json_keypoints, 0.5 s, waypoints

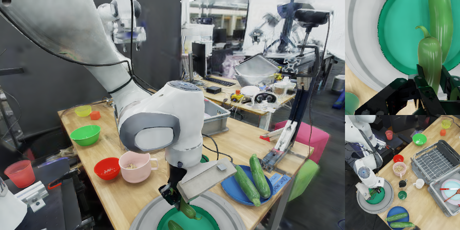R 434 -256 102, -4 3 -100, -100 6 5, 26. Camera 241 -523 534, 50 75 -43, 82 -58 -5
{"arm": {"points": [439.1, -259.4, 222.2, 456.6, -256.9, 101.3, 411.1, -254.3, 103.4]}}

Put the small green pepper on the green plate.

{"arm": {"points": [450.2, -306.5, 180.4, 472.3, -299.3, 60.5, 427.2, -299.1, 60.7]}}
